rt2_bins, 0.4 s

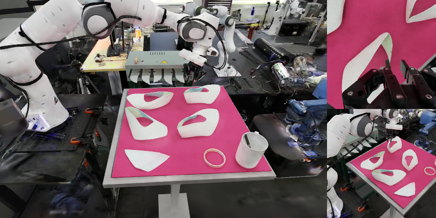R 711 190 121, -19 -2 -98, -73 67 13, 27. Camera 531 -680 632, 2 78 -63, 100 -4 0

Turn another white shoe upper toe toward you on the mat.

0 127 129 128 128 128 127 176
